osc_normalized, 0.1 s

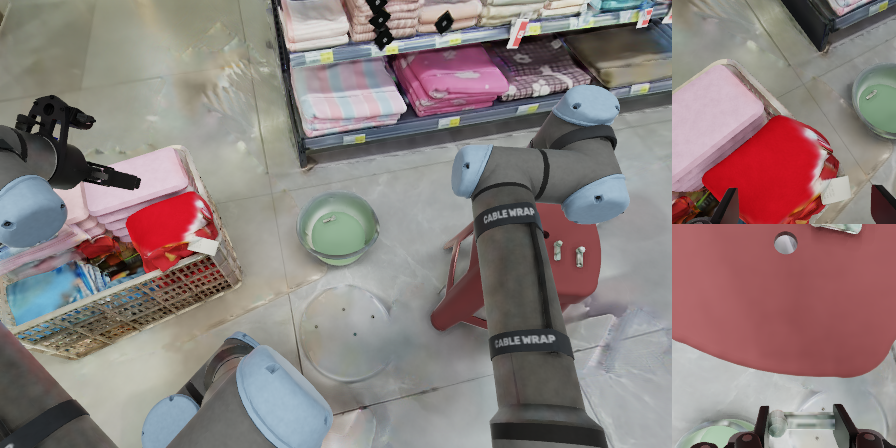R 575 -272 495, 0 0 -100, -98 -21 0, 46. L 374 486 604, 48 0 -88, 0 -100 0, 87. Camera 87 -38 1171, 47 14 -87, 28 -96 0

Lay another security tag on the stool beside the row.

[0.000, 0.002, -0.003, 0.000, 0.000, 0.000, 0.86, 0.000, 0.000, 0.000, 0.000, 0.000, 0.000, -0.99]
